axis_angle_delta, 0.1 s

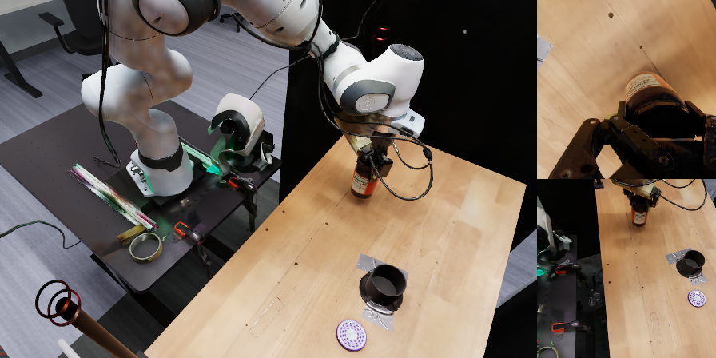R 472 331 131, -1 1 -100, -82 58 1, 72. Camera 664 -313 762, -44 51 -74, 76 65 0

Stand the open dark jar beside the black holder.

position: 7.4 -2.3 -0.7; rotation: -0.59 0.30 0.75 1.1; gripper: 3.1
